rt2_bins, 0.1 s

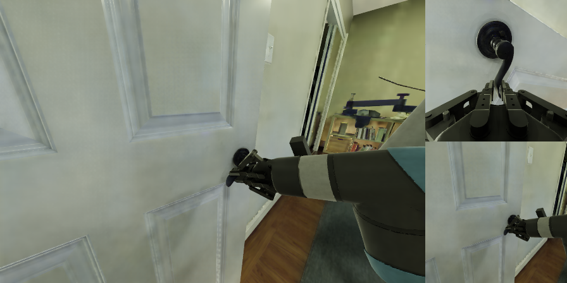R 634 165 117, 92 -4 -39, -38 -27 -88, 12. Camera 476 447 317, 62 -71 -32, -75 -66 0

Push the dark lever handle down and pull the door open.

0 113 135 131 140 124 122 255
